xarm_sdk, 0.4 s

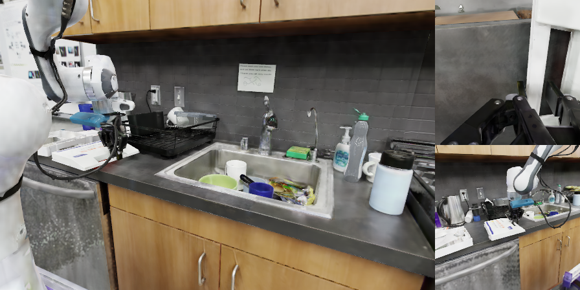R 490 205 35, 9 -2 -100, 18 98 0, 29. Camera -151 -413 320, 91 32 -27, 34 -94 3
arm.set_servo_cartesian([489.9, 205.2, 35.5, -179.8, 5.5, 169.9])
arm.set_gripper_position(283)

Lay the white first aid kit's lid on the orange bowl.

arm.set_servo_cartesian([489.2, 204.9, 33.9, -179.6, 5.0, 170.4])
arm.set_gripper_position(284)
